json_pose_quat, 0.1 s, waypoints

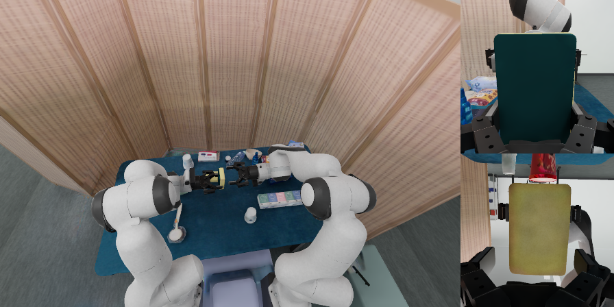R 484 28 263, -10 99 -3, -99 -10 0, 85. L 477 73 221, 12 -99 -5, -99 -12 0, 64. Camera -81 59 1148, 63 -4 -78, -3 -100 3
{"right": {"position": [0.484, 0.028, 0.263], "rotation": [0.467, -0.535, 0.480, 0.515], "gripper": 0.085}, "left": {"position": [0.477, 0.073, 0.221], "rotation": [0.459, 0.542, -0.479, 0.516], "gripper": 0.064}}

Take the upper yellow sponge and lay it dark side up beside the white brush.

{"right": {"position": [0.519, 0.038, 0.232], "rotation": [0.377, -0.608, 0.560, 0.418]}, "left": {"position": [0.438, 0.108, 0.187], "rotation": [0.357, 0.627, -0.567, 0.397], "gripper": 0.024}}
